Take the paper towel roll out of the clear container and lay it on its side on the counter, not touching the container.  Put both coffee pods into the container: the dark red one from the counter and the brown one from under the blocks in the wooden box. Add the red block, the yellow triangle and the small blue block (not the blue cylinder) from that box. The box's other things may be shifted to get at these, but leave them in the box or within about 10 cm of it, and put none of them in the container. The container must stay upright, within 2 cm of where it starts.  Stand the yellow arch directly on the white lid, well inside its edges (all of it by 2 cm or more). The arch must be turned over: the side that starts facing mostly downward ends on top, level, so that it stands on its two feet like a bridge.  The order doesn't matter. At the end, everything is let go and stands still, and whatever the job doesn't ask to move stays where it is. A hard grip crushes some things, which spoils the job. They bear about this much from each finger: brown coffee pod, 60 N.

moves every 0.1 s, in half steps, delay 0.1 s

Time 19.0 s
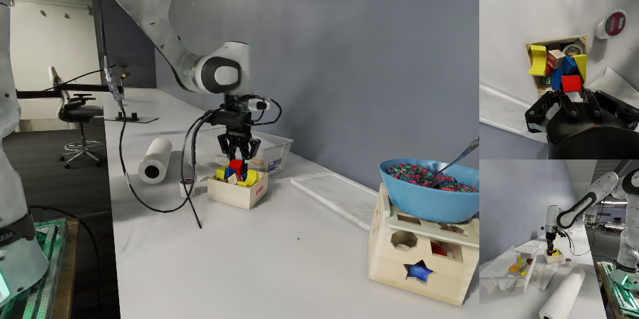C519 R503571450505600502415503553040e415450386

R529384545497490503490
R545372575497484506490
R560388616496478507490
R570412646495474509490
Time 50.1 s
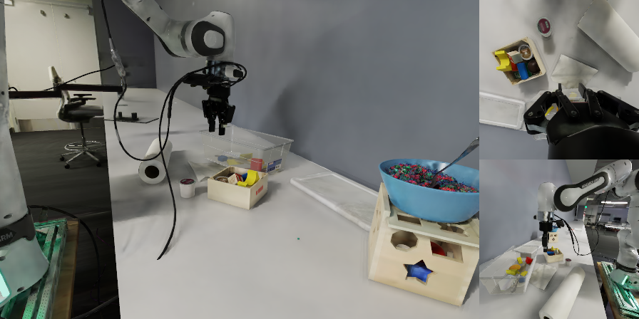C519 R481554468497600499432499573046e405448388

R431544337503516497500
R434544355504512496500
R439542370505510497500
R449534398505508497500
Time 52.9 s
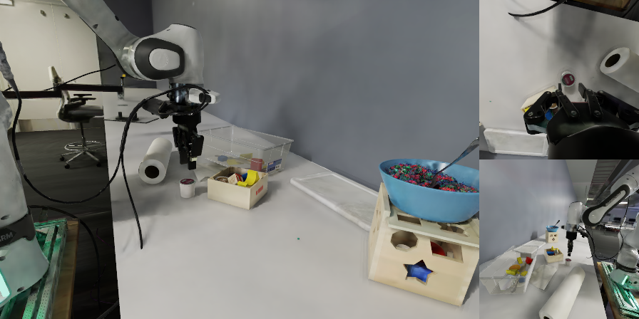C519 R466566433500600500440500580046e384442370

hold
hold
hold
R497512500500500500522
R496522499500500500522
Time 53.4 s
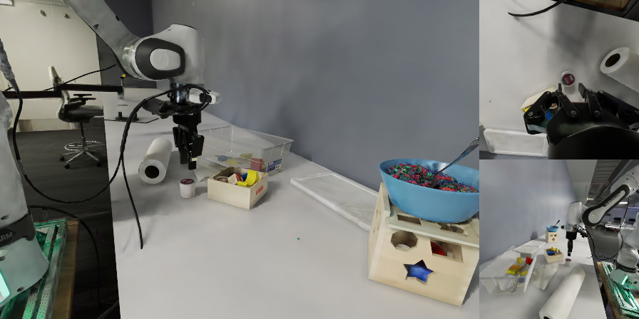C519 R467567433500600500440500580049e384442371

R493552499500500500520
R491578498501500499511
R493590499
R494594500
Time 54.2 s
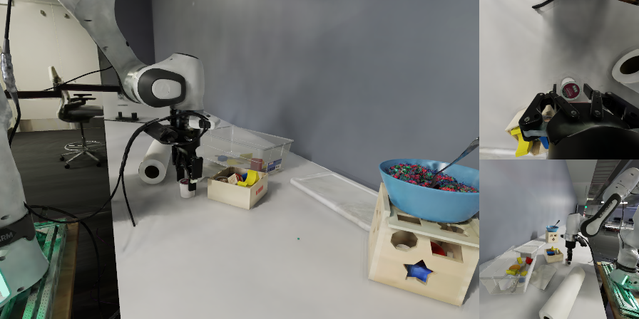C519 R465583433497600499440499580068e394443377

R501504499503502494500
R501502499503502494500
R501502499503502494500
R501502499503502494460
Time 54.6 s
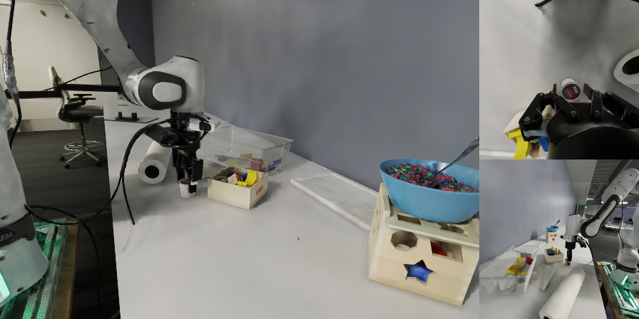C519 R465584433498600500440499580068e395444378

R500502497501502496460
R498500496500502497460
R498498496500500497460
R498498496499500499460
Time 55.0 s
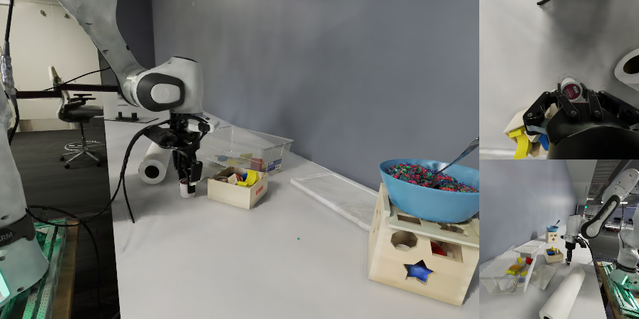C519 R465584433499600501441499580050e395444378

R500498494499500499460
R500498494499500499460
R500498494
R498498496
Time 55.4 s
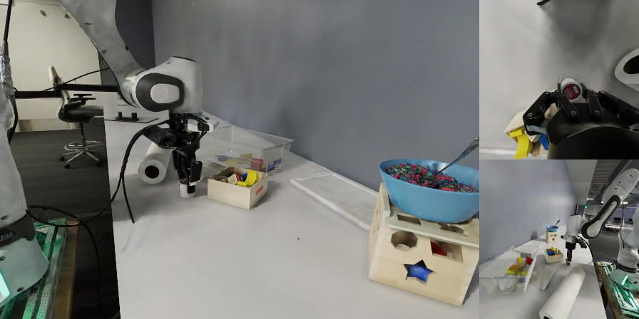C519 R465584433500600500441500581050e394443377

hold
hold
hold
hold
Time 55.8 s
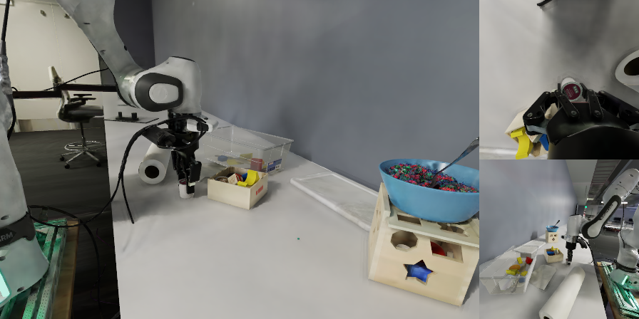C519 R465584433500600500441500580050e393443377

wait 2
R503486503
R503472505
R510442528501504501490
R517418550500510503490
R529392585502516504490
R537380614503520505490
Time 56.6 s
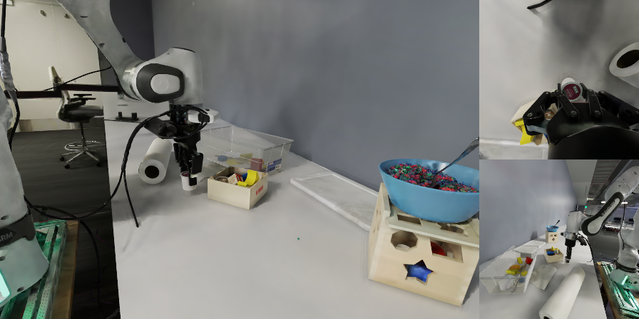C519 R468575437502600501444501583050e391443376

R543384638503522505490
R545394653503522508490
R549416667505524510490
R554436677503526511490
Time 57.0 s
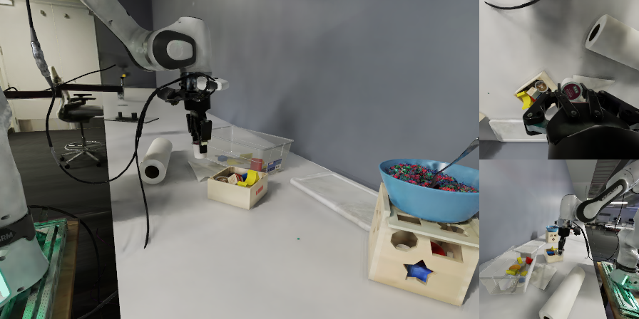C519 R474555455505600503453500588050e392444378

R560456682502526513490
R564468686502526513490
R570486692501526511490
R573498694501528511490
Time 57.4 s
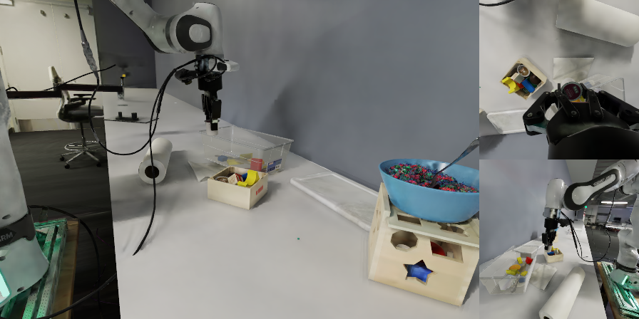C519 R481546480504600506466495594050e404448388

R572534693501528511490
R569562690501528511490
R560608669499526510490
R554640650500526508490
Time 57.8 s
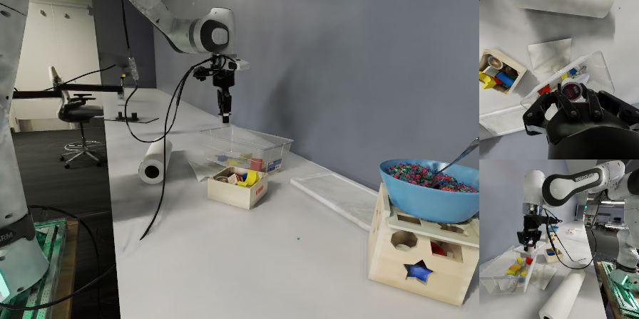C519 R490548504503600509480492598050e418458403

R544652622499522507490
R541650604500520506490
R533630578500514503490
R523614558499508501490
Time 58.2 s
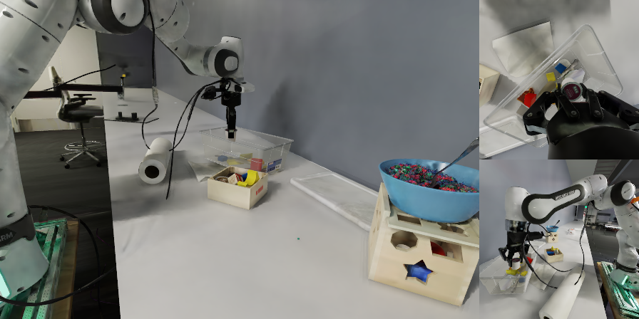C519 R494568518501600509491491599050e428472415

R516588539
R510566528
R507544519
R502530515
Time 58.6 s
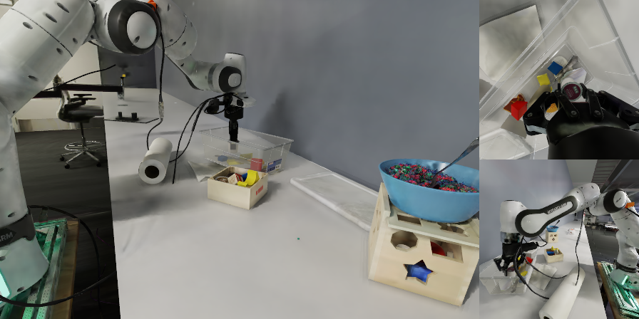C519 R496577521500600509493491599050e431479419

R502524513
R501522511
R501524511
R499524510
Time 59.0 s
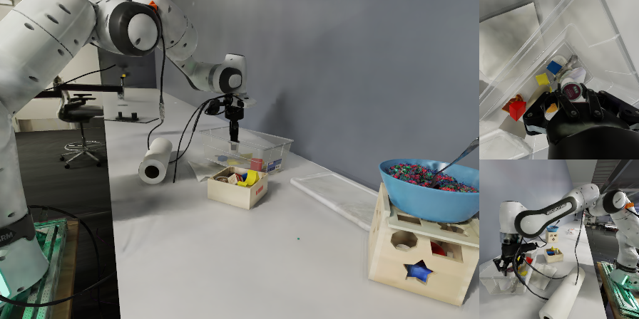C519 R497577522501600509493491599050e431481420

R499524510
R499518507
R499508504
hold
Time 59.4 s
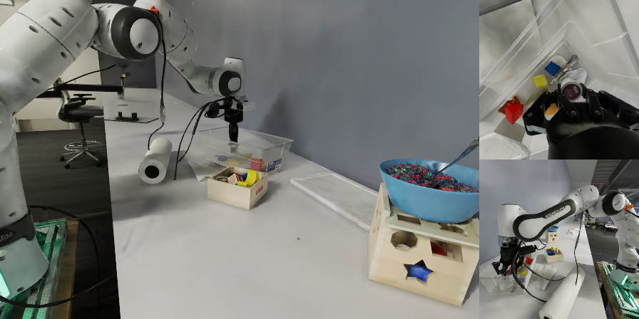C519 R496581523501600508492492599050e431482422

R501494499
R500494497
R496496496
R494498495
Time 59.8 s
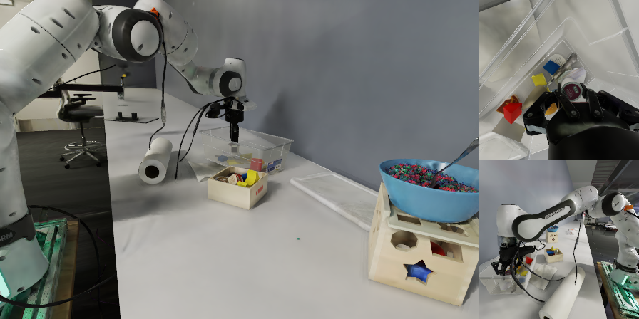C519 R497580524502600509492492599050e431483422

R494500495
R494498495
R496498496
R496498496
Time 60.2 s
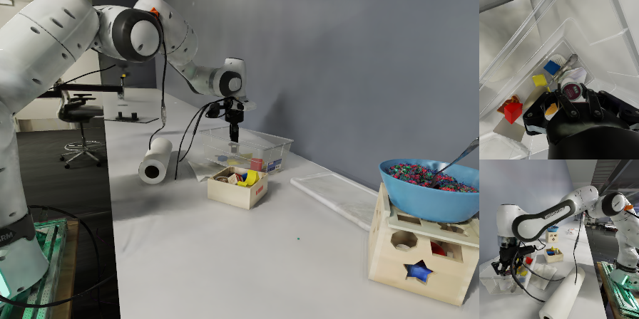C519 R497580523501600508492492599050e431483422

R497498497
R497498497
R497498497501500501516
R497498497501500501516
R497498497500500500516
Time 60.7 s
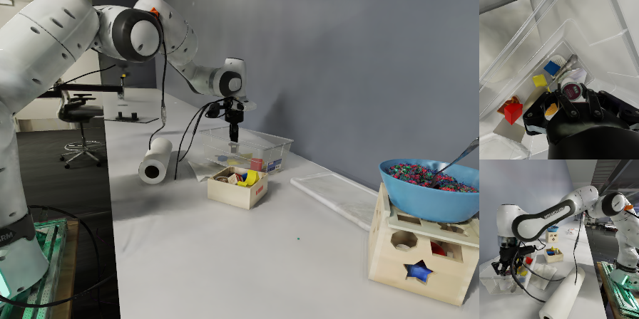C519 R497580523501600508493492599056e431483422

R497496497500498500510
R497484497
R497472497
R503440476499492499500
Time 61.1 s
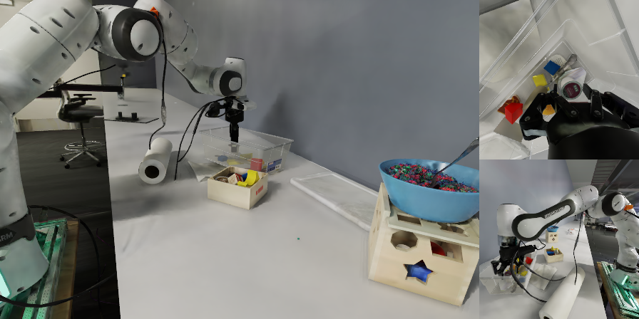C519 R497579523501600508493492599066e431482421

R509414454497484500500
R519396413494474500500
R526388378493464499500
R527404347492458500500
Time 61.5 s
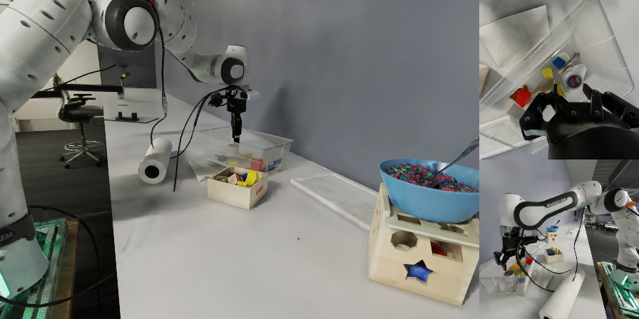C519 R500566515501600506483494598066e429475415

R525422329490454499500
R518446318490452499500
R514464314490450499500
R508478311490450499500
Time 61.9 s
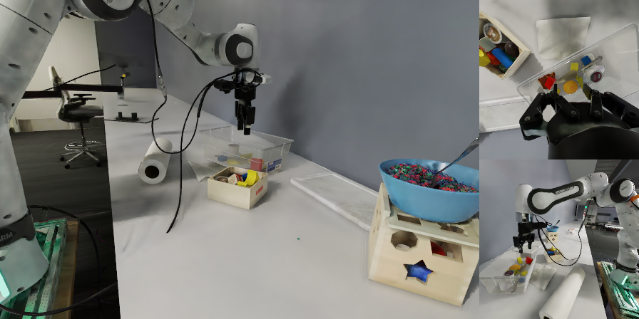C519 R507554489500600501461499592066e426463403

R508486311491452498500
R508492314491452498500
R511496317494452495500
R513500329495454493500
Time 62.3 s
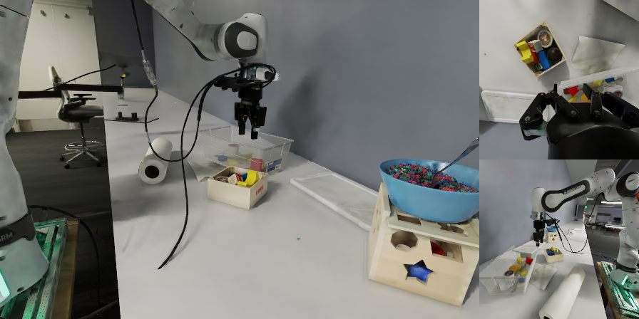C519 R509553464499600496443503582066e421455392

R512504339495456493500
R511504368495462493500
R511504392497468492500
R512502427498476493500
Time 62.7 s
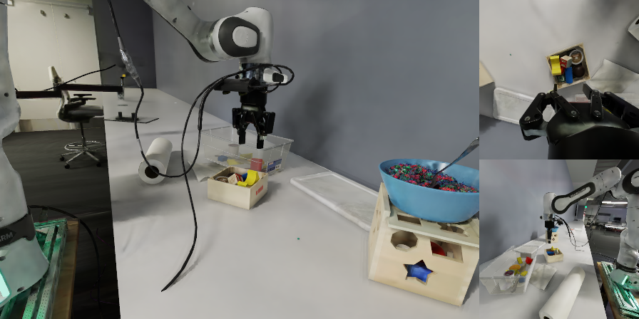C519 R510554438499600493427504568066e414449384

R513500450500480492500
R514498475500486492500
R515498489500490492500
R517496499500494492500
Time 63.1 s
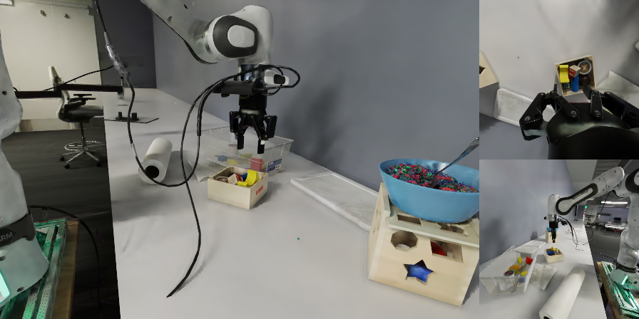C519 R509554432500600492423505563066e411448382

R520496502500496492500
R520496502500496492500
R521496503500496492500
R518496500500496494500
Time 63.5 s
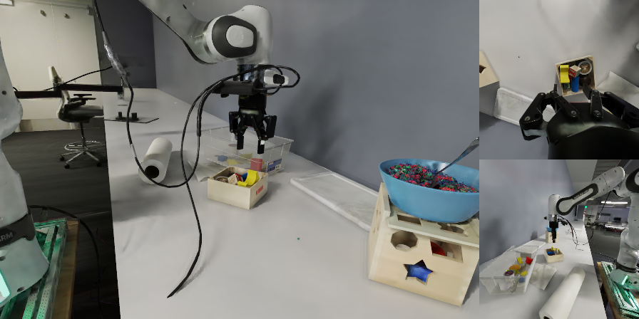C519 R510554432501600493422506563066e410448381

R511498499
R508498500
R506500500
hold
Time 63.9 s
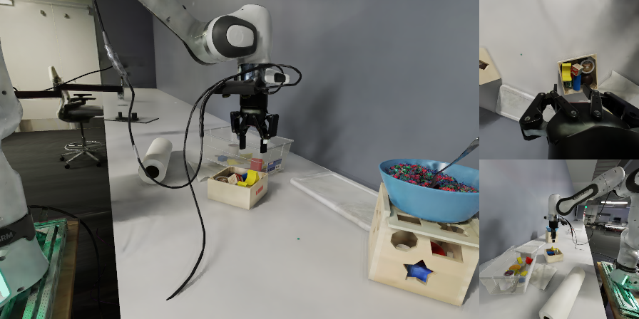C519 R512554432503600492421507561066e410448381

hold
hold
hold
R501512501500500500479
R503526503500500500479
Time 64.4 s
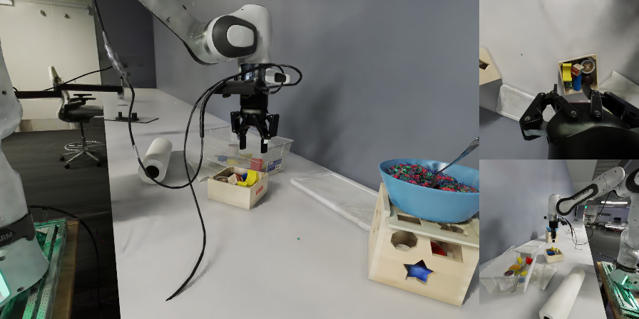C519 R512554431503600492421507561063e411448382

R504554501501498501482
R506580500501498501491
R505594497
R504596496
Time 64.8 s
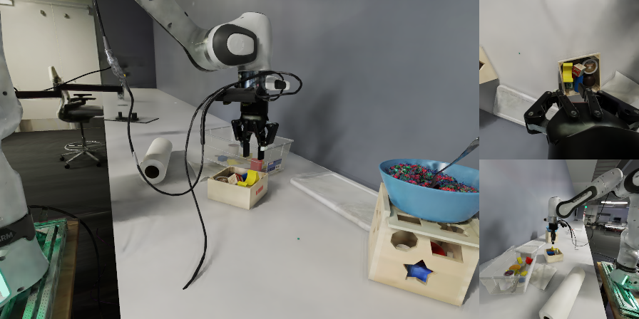C519 R512561431504600493421507561045e413449382

R503576497
R503556497
R501530499
R500514500
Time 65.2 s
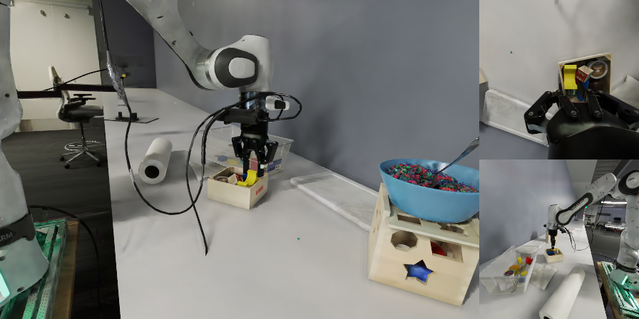C519 R513571431503600493420507560045e417451384

R500506500
R500504500
R500504500
R500504500
R500504500
R500504500
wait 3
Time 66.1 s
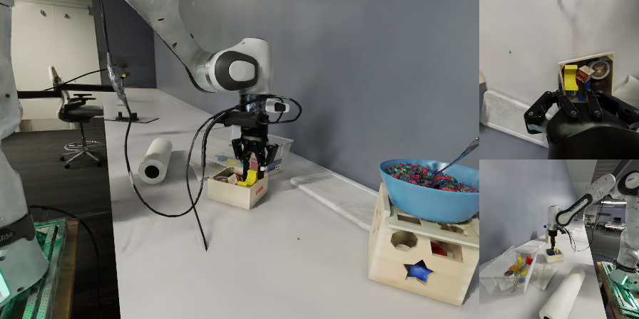C519 R513571431503600493421507560045e418451384

hold
hold
hold
R500500500500500500460
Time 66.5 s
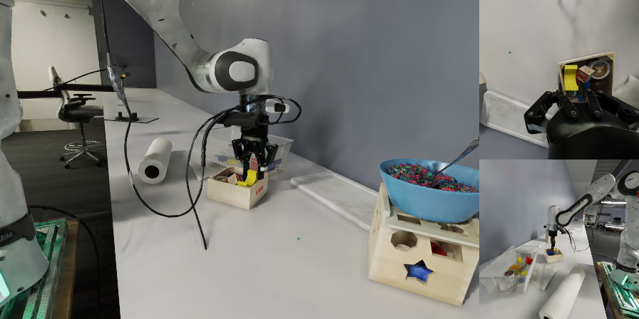C519 R513572431503600493421507561045e418451384

R500500500500500500460
R500500500500500500460
R500500500500500500468
R500500500500500500470
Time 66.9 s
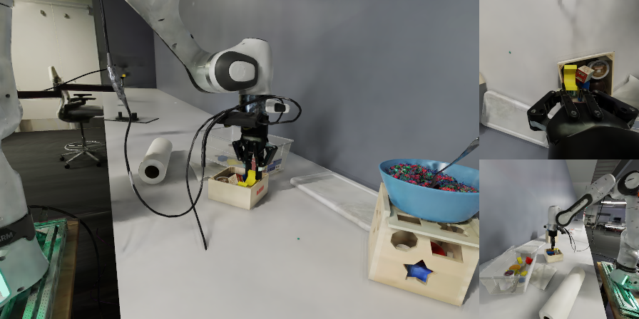C519 R513572431503600493421507561030e418451384

R500500500500500500470
R500486500500500500471
R500474500
R500444500
R499416499
R503416473512496495490
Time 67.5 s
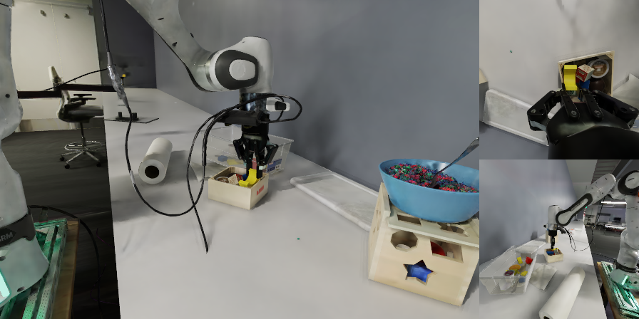C519 R514568431504600493421508561030e416450383

R504430450526492489490
R505458429546488482490
R504480415558484474490
R499494408559484470490
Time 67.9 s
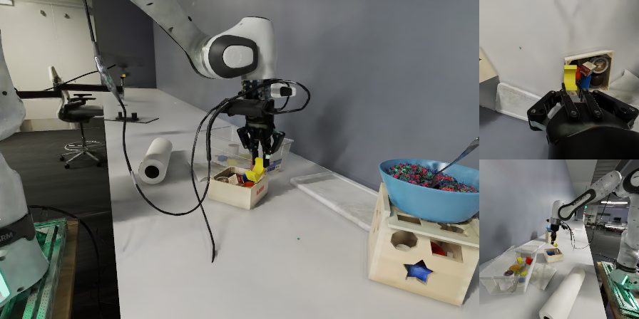C519 R518561425512599512419502559030e410447379

R490496427542486474490
R491494435538486475490
R489490461530488479490
R496492462537488477490
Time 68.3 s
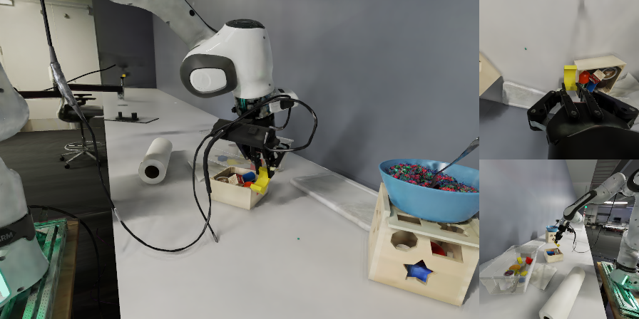C519 R519563414522591534417499555030e405445375

R500492467531490480490
R505496456538488475490
R504492466531488480490
R510506456542484474490
